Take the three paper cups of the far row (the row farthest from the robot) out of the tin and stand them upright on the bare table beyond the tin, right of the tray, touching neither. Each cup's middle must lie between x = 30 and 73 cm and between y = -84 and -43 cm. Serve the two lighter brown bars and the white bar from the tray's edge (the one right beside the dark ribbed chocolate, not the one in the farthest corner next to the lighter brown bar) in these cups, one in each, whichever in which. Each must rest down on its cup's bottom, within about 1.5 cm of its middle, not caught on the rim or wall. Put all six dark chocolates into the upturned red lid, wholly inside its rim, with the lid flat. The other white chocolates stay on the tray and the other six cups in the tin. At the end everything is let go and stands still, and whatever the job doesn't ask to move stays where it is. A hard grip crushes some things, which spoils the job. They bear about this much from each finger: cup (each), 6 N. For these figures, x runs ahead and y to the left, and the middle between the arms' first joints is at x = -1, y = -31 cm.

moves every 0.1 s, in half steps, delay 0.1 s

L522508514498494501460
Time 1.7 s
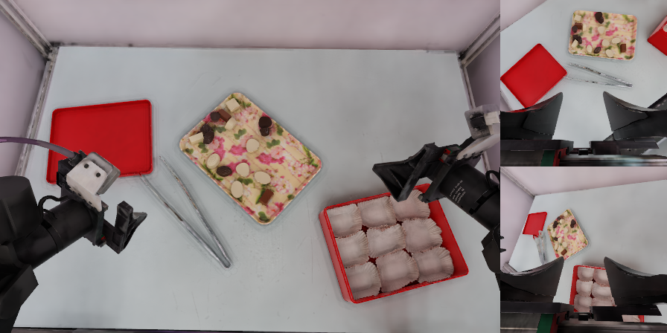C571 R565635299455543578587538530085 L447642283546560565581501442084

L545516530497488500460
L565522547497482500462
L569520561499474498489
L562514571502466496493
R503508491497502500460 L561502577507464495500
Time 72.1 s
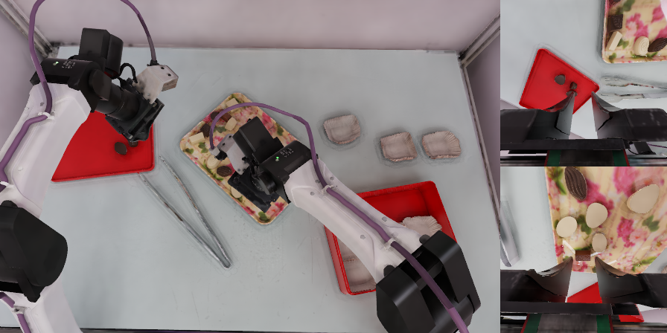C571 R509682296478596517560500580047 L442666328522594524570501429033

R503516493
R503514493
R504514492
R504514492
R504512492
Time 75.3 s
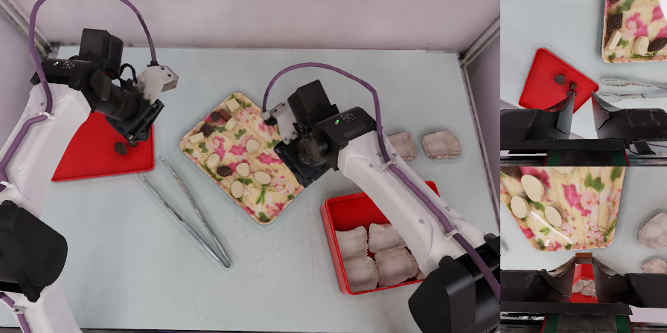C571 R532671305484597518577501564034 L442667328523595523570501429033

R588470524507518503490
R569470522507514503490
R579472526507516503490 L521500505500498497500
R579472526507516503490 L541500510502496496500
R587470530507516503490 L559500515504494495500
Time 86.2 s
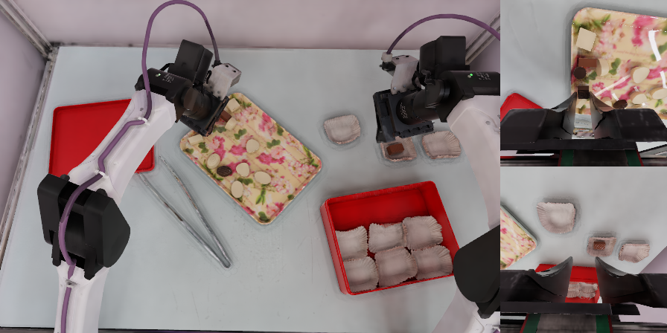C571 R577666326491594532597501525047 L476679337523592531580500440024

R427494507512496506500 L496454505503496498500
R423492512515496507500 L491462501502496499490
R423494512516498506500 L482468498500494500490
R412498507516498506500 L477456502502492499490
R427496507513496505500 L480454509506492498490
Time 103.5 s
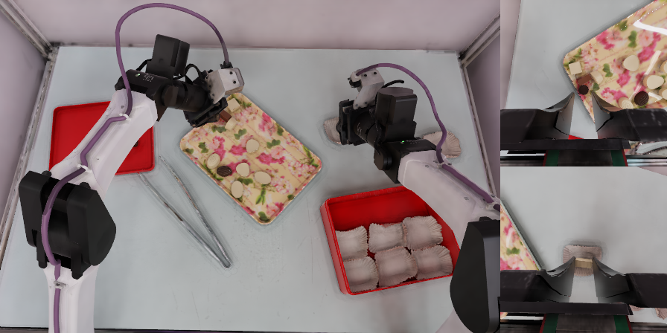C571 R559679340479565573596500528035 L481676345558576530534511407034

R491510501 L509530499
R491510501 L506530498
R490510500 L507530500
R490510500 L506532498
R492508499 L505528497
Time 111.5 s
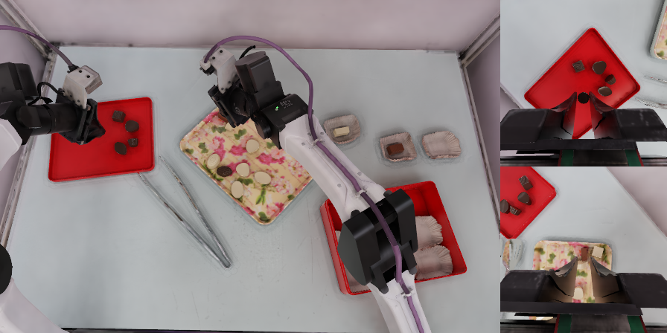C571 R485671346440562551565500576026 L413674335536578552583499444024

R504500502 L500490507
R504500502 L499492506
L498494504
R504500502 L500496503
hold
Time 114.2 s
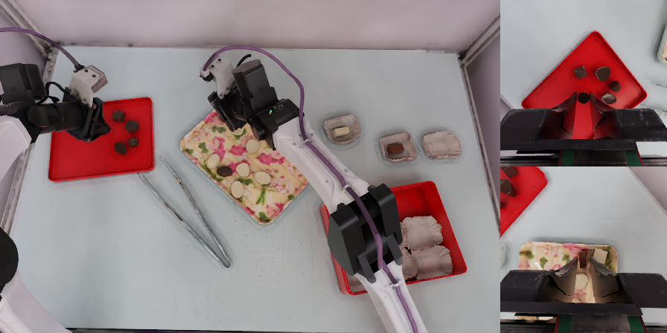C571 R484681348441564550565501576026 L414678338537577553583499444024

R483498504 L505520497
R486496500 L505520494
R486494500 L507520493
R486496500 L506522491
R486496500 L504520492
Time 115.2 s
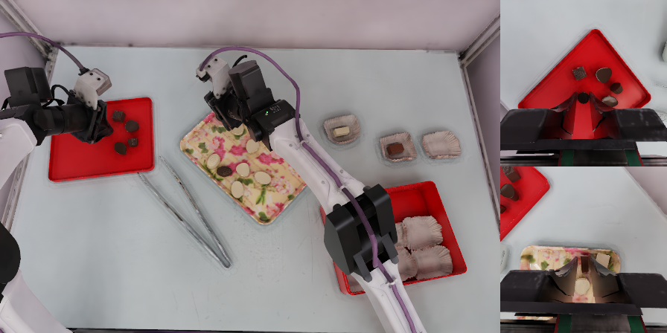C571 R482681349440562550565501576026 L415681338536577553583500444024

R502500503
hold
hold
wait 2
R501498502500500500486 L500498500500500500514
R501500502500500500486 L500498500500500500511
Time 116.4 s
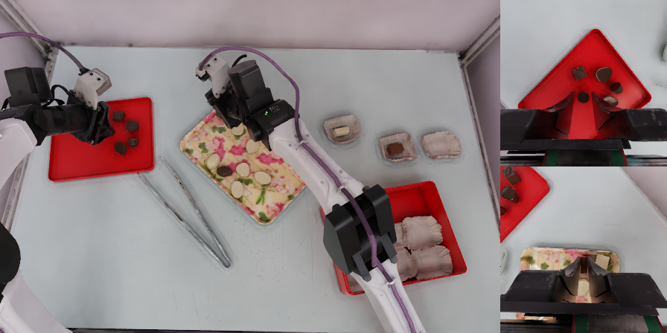C571 R481681349440562551565500576015 L415681338536577553583500444035

R508448494
R512420489499502498500
R515394487
R517396486500504500500
R540392484501506502500
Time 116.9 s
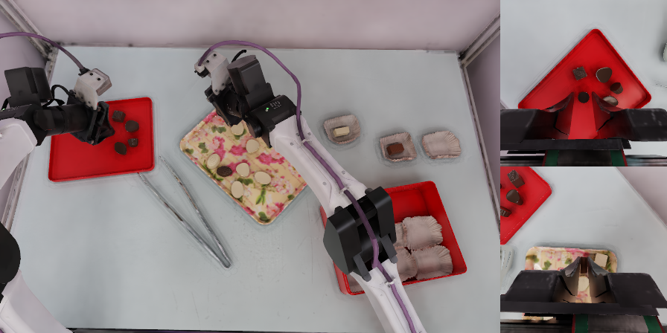C571 R482677349441563550565501576015 L415681338536577553583500444035

R563386483504510502500
R565392484504510502500
R578400492508510504486 L498484497
R587418498511510505486 L494468495
R592446489507510503487 L491458491
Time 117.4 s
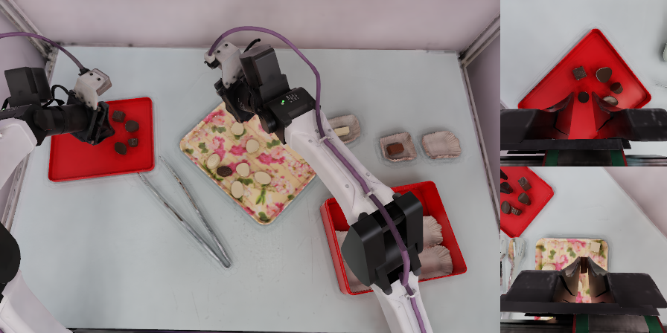C571 R490667345443565551568501573014 L415681338536577552583500444035

R594454491507508503487 L499442496
R589446494511506505487 L508426501
R589442492513504505490 L513412505508500501500
R561440494515500507490 L510418510511500502500
R561440494515500507490 L521424510509500503508
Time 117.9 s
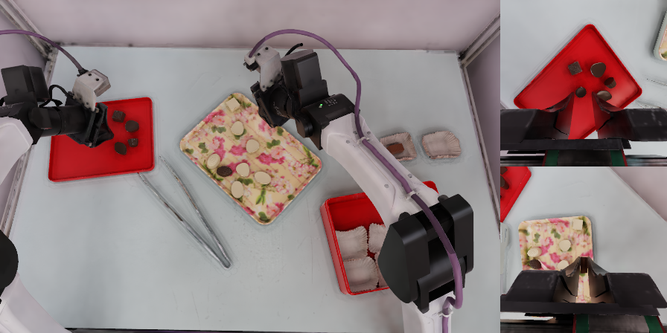C571 R509668343449567554574503567014 L415678335536579549583497444035

R564444494515500507490 L532432507507500503508
R579456484511500505490 L542434505505498504507
R557456484509498503490 L532440507507498503500
R566452490512500504490 L538442510507496503500
R570454488512498504490 L547448511507494503500
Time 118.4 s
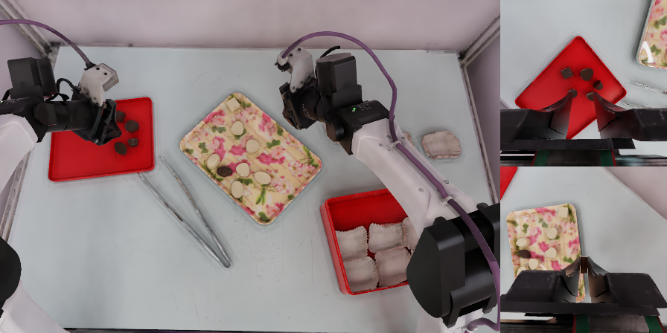C571 R523666342451566557577503563014 L422673334536580549583497444042

R581460480511498502490 L560454509505494504500
R559458483511496502490 L550456509507496503500
R564458487512498504490 L553458509507496503500
R567460485512498504490 L548460510507494503500
R580466478509500503490 L557464509507492503500
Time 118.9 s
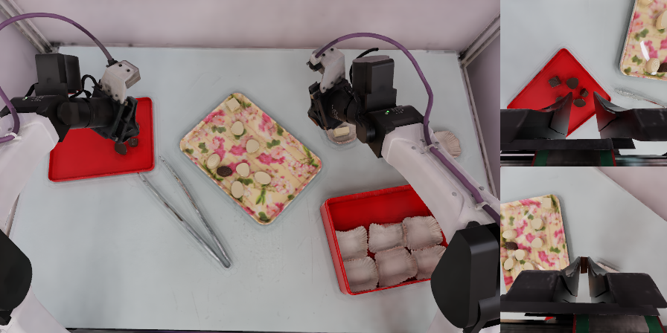C571 R537666341453565560580502560014 L433671334535581547583497444042

R557464480509498503490 L542464512507494503500
R565462484511498502490 L552462512509494503500
R566464483511498502490 L551462513509494503500
R576468476508498501490 L560462517509492503500
R554468479508496501490 L544460518511494502500
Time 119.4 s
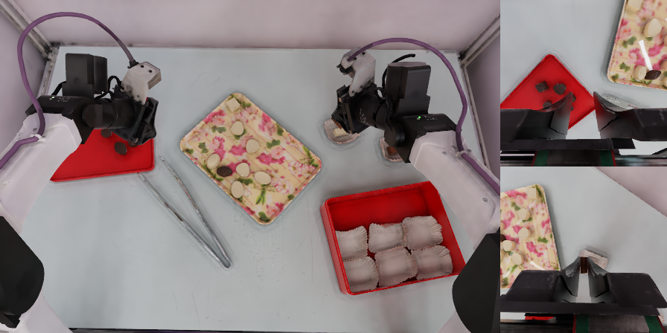C571 R551666339456565562582502557014 L444671332533583545584496446042

R564468480508498501490 L551458521511494502500
R563472475508498501490 L553458524513492501500
R574476470506498501490 L563458524511492502500
R553474475507496500490 L548464523510494500500
R562472477507496500490 L555468523510494500500
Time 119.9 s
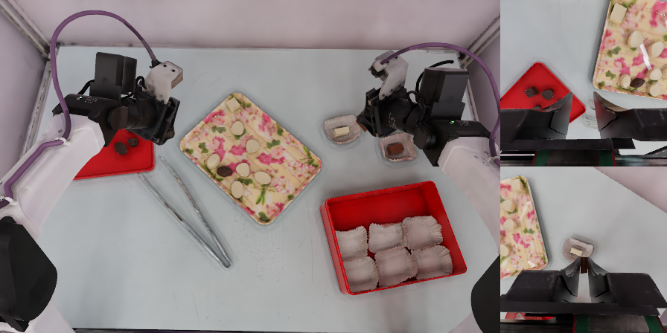C571 R566665338459564565585502553014 L455669332531583546585498447042

R561476472506496501490 L553480519506492501500
R569478466504496502490 L561486518504492502500
R550480467 L546490517502492503500
R558482464501498502490 L554498511500494503500
R557482463 L553500509500494503500
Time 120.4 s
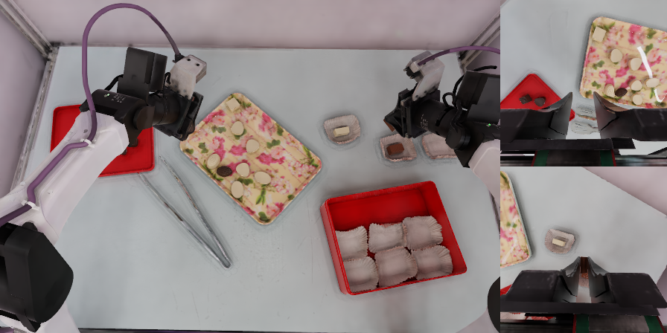C571 R583665338463563568588500548014 L468667333530583548585499447042

R566482461501496502490 L562498513500492503500
R546482465 L547498511500494503500
R554484469501498502490 L553498509500494503500
R555484471502498503490 L553502509500494503500
R564486473 L561504511500492503500
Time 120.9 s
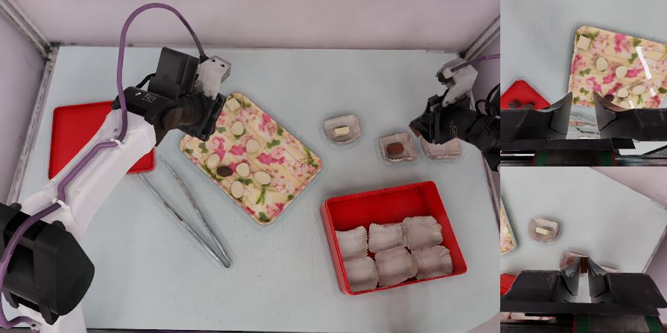C571 R595666335465563569589500545014 L477667333529583547586499449042

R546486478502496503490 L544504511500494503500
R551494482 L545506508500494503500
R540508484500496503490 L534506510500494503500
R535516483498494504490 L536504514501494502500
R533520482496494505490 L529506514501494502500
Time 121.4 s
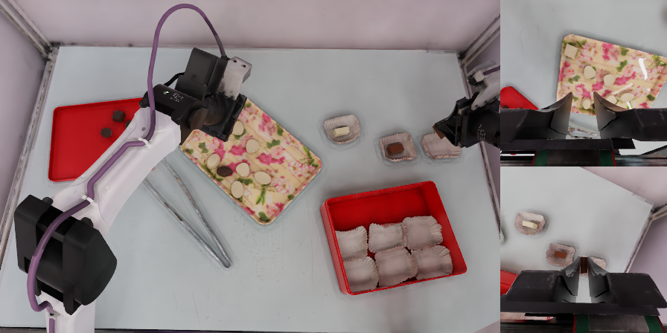C571 R607664333468562572591498542014 L487669333528584546586498450042

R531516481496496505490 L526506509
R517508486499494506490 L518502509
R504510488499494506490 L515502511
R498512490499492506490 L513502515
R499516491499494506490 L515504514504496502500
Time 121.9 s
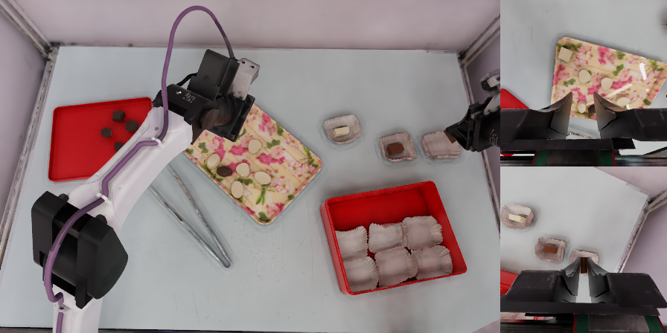C571 R615667332469563572591498540014 L491671334527585545587498451042

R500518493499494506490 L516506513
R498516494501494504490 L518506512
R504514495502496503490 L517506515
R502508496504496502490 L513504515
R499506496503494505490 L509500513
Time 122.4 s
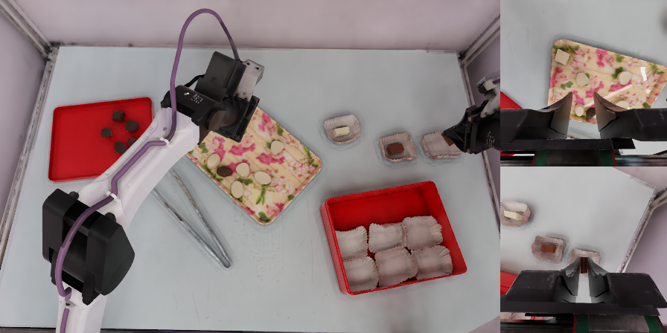C571 R616670332469563571592499540014 L493673334527585545587498451042

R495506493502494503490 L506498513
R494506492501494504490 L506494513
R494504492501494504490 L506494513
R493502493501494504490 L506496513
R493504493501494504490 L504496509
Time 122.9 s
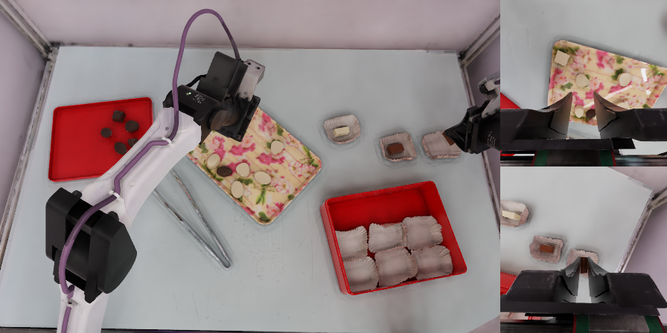C571 R616671332469563571591499541014 L493673335526585546588499452042

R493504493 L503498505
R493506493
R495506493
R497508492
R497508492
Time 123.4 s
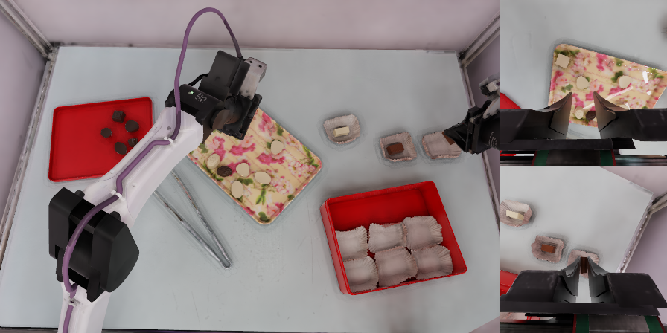C571 R615670332466561572590499543014 L494673336526584547588500452042

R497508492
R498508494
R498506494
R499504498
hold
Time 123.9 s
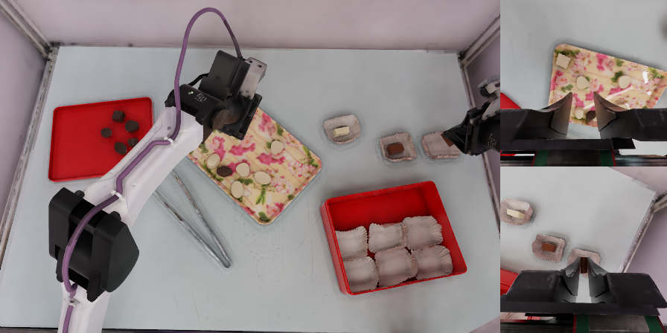C571 R615671331466562571590501543014 L494673336526584547588500452042

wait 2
R500514500
R500528500
R500540500 L501518504498500501500
R503538505 L501532509
R507524510505502497490 L502538510
R509510516508502494490 L502538510
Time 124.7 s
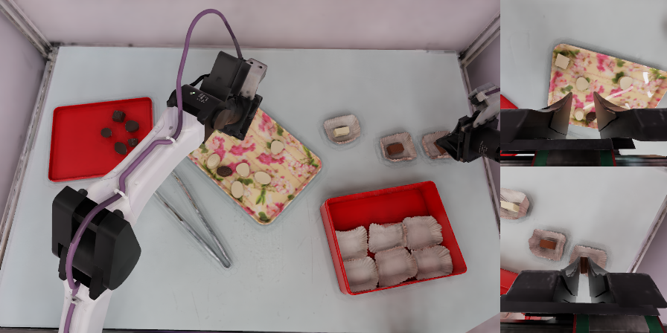C571 R614678329464564568590504543014 L494675336525585546588500452042

R510500518510502493490 L506526515
R509498516508502494490 L508516519505500497500
R509500513507502495490 L505510518505500497500
R508502511505502497490 L505508518505500497500
R508504511505502497490 L505508518507500495500
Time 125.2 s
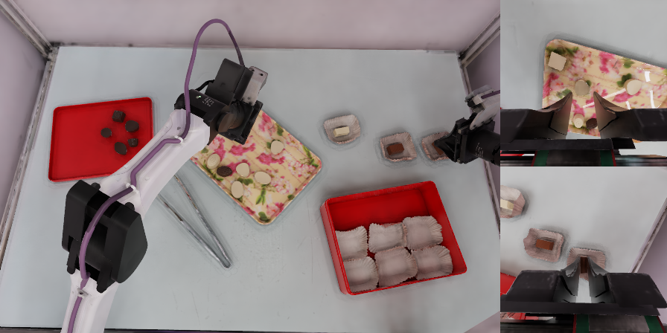C571 R614680330465563569590503543014 L494682336524587544588500452042

R507504510505502497490 L507508520507498495500
R507504510505502497490 L507508520507498495500
R507500510505502497490 L503510515
R508496511505502497490 L502506513
R508494511505502497490 L502498513
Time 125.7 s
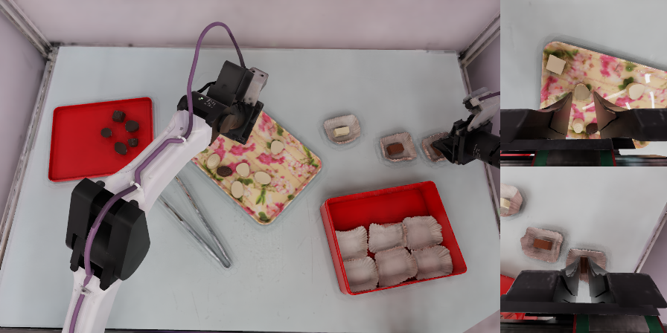C571 R614682330465563569590503543014 L495684337524586544588500453042

R508494511505502497490 L501496512
R508494511505502497490 L501496512
R507494510505502497490 L501496512
R506496508 L501498509
R503496505 L502500506
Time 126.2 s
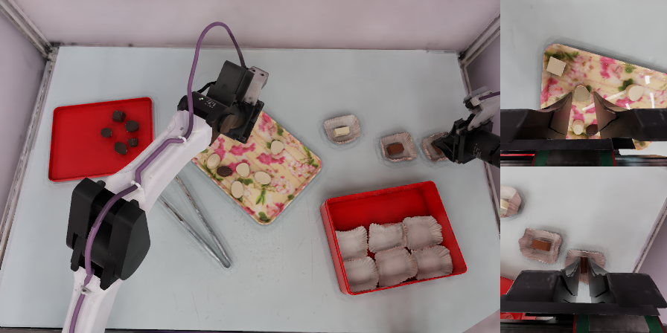C571 R615681331465562570590501543014 L495684338525585546588500453042

L500500503
hold
hold
L499502496
L499502496
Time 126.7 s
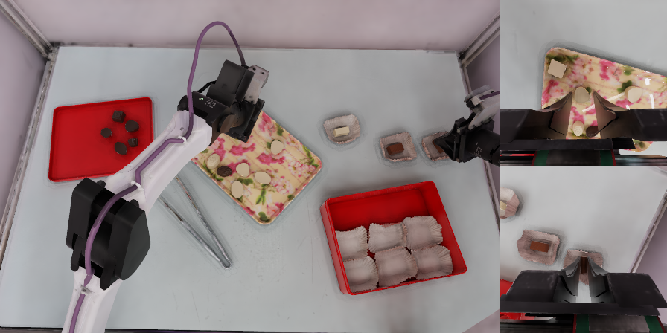C571 R615681331466562571590500543014 L496683339526585547588500453042

L498502497
L498502497
L498502497
L499502496
L498502497
L498504497
L498502497
L498504497
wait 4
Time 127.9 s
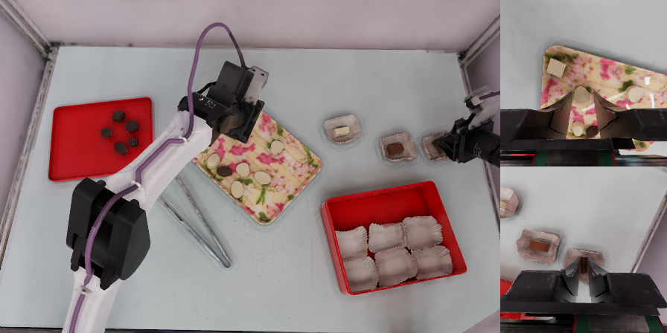C571 R615681331467562571591501542014 L495684338525585546588500453042

hold
R500498500500500500514 L500498500501502502483
R500498500500500500507 L500498500501502502483
R500498500500500500506 L500498500500500500487
L500498500500500500495
L501498502500502500495
